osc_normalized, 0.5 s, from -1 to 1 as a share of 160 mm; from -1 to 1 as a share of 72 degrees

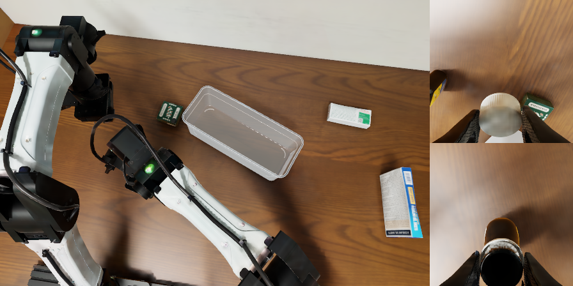R 285 210 100, 11 39 -91, 96 -28 -1, 28. L 404 304 175, -2 -1 -100, 98 20 -2, 29. Camera 156 13 777, 33 4 -94, 13 -99 1

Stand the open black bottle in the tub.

[0.038, -0.098, 0.352, 0.006, -0.001, -0.004, 1.00, 0.000, 0.000, 0.000, 0.000, 0.000, 0.000, 1.00]
